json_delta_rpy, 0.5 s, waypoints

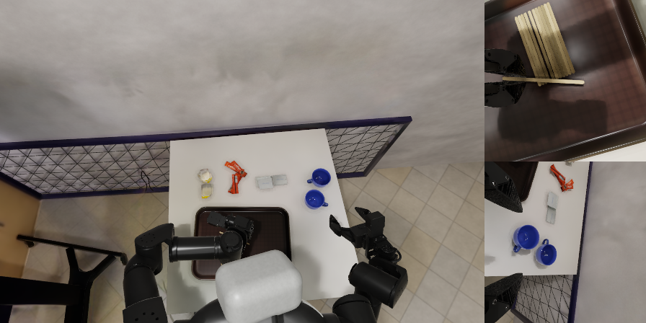R 377 -351 245, 79 19 -59, 24 -97 1, 92. L 325 27 35, 0 0 -100, 91 -42 0, 4. Camera 73 20 1316, 44 -1 -90, -4 -100 -1

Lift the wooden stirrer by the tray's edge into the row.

{"left": {"position": {"x": -27.0, "y": 3.6, "z": -1.7}, "rotation": {"roll": 0.2, "pitch": -0.2, "yaw": -21.8}, "grip": 0.00}}
